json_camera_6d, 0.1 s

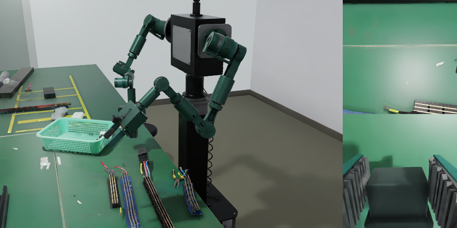R -217 114 2009, 0 95 31, -100 2 -6, 38. L -240 98 1378, -69 72 -2, -34 -30 89, 80. Base. Camera 907, 0 -94 -34
{"right": {"position": [-0.217, 0.114, 2.009], "rotation": [0.064, 0.305, -0.950, -0.998, 0.019, -0.061], "gripper": 0.038}, "left": {"position": [-0.240, 0.098, 1.378], "rotation": [-0.635, -0.624, -0.456, -0.342, -0.302, 0.890], "gripper": 0.080}, "base": [0.000, 0.000, 0.000]}

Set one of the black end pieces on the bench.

{"right": {"position": [-0.197, 0.120, 2.025], "rotation": [0.079, 0.335, -0.939, -0.997, 0.025, -0.075], "gripper": 0.026}, "left": {"position": [-0.240, 0.098, 1.378], "rotation": [-0.635, -0.623, -0.456, -0.342, -0.302, 0.890], "gripper": 0.080}, "base": [0.000, 0.000, 0.000]}
